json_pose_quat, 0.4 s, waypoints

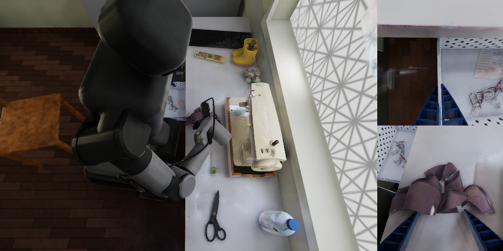R 208 104 16, -19 50 -85, 93 36 0, 80. L -9 377 -65, 43 -2 -90, 15 -98 10, 3. Camera 194 -336 980, -6 39 -92, 99 15 0
{"right": {"position": [0.208, 0.104, 0.016], "rotation": [0.229, -0.544, -0.792, -0.158], "gripper": 0.080}, "left": {"position": [-0.009, 0.377, -0.065], "rotation": [0.030, 0.971, 0.085, 0.221], "gripper": 0.003}}

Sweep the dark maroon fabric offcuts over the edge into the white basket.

{"right": {"position": [0.206, 0.111, 0.016], "rotation": [0.232, -0.540, -0.793, -0.160]}, "left": {"rotation": [0.030, 0.971, 0.086, 0.222], "gripper": 0.000}}
